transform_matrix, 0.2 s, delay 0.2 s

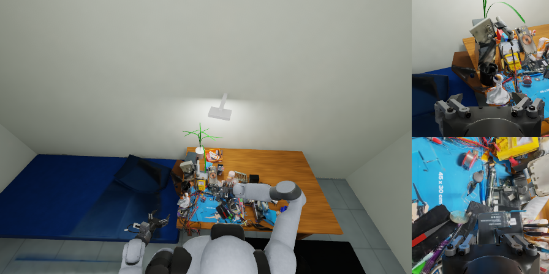R 513 -110 64, 27 25 -93, 96 -9 26, 30. L 305 325 261, 79 -23 -56, -28 -96 -1, 90. Camera -48 72 1364, 69 -1 -72, 3 -100 3
right matrix: 0.019 0.962 0.273 0.513 0.965 -0.089 0.247 -0.110 0.262 0.259 -0.930 0.064; gripper: 0.030
left matrix: 0.538 -0.283 0.794 0.305 -0.168 -0.959 -0.228 0.325 0.826 -0.011 -0.563 0.261; gripper: 0.090

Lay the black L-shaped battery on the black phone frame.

right matrix: 0.015 0.962 0.274 0.524 0.965 -0.086 0.248 -0.100 0.262 0.261 -0.929 0.058; gripper: 0.000
